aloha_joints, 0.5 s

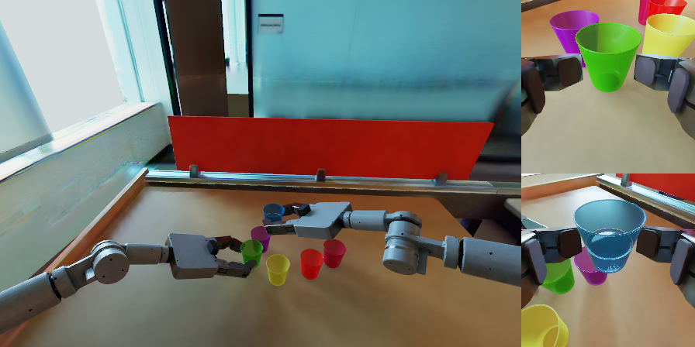R joints 163 -60 -3 85 53 -16 -154, 766 -43 157, 57 68 -46, 75 -66 -3, 56. L joints -117 -65 143 -93 -59 32 26, 678 45 54, 42 -77 -48, -88 -47 -3, 50. Torso joints 247. Base. Camera 53 0 755, 87 0 -50, 0 -100 0
[-2.050, -1.127, 2.503, -1.629, -1.029, 0.558, 0.448, 0.49, 2.853, -1.049, -0.060, 1.484, 0.928, -0.275, -2.691, 0.56, 0.247, 0.000, 0.000, 0.000]

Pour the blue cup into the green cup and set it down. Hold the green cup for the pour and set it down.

[-2.050, -1.127, 2.503, -1.629, -1.029, 0.558, 0.448, 0.31, 2.884, -1.048, -0.102, 1.518, 0.929, -0.264, -2.665, 0.30, 0.247, 0.000, 0.000, 0.000]
